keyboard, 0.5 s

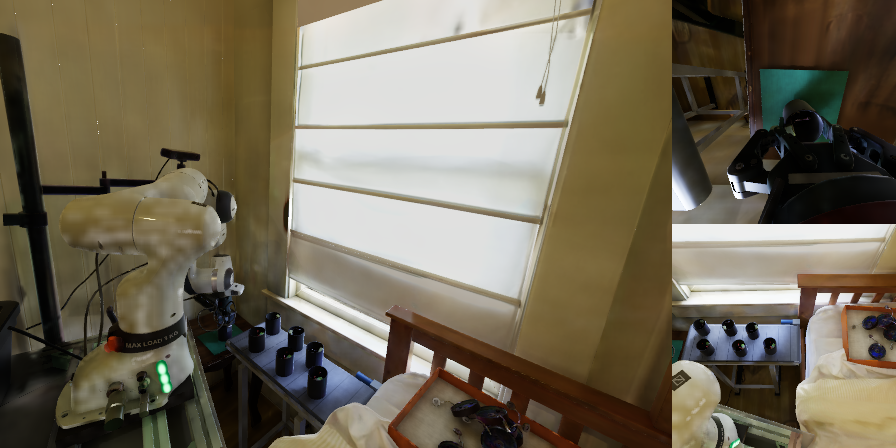R -452 771 1108, 4 100 -1, -78 3 62, 62. Camera 556, 2 22 97, 100 -7 0

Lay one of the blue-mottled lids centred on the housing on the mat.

> f1 z24
